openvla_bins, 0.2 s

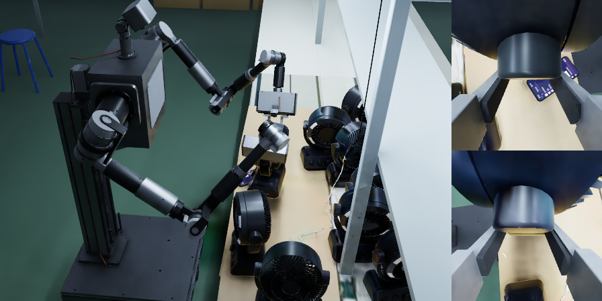R 140 45 1796, 6 40 91, 97 18 -14, 36. L 192 -69 1972, -8 99 7, -97 -9 24, 36. Camera 1284, 0 -83 -56

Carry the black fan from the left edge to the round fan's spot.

127 133 121 124 125 127 0 125 133 121 127 126 128 0
